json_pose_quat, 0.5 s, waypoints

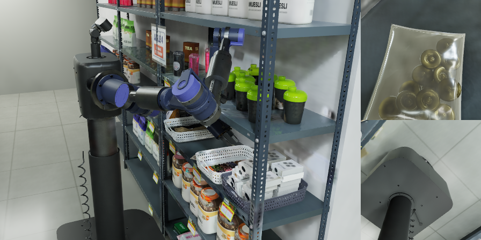R 281 -543 427, -2 2 -100, -70 -72 -1, 90. L 709 -2 34, 45 -65 -61, -83 -55 -3, 80. Camera -294 -1656 876, 35 87 -34, 93 -37 0
{"right": {"position": [0.281, -0.543, 0.427], "rotation": [0.008, -0.926, 0.376, 0.012], "gripper": 0.090}, "left": {"position": [0.709, -0.002, 0.034], "rotation": [0.198, 0.788, -0.430, 0.394], "gripper": 0.080}}

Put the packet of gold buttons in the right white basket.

{"right": {"position": [0.281, -0.543, 0.428]}, "left": {"position": [0.715, -0.006, 0.020], "rotation": [0.200, 0.788, -0.438, 0.383], "gripper": 0.078}}
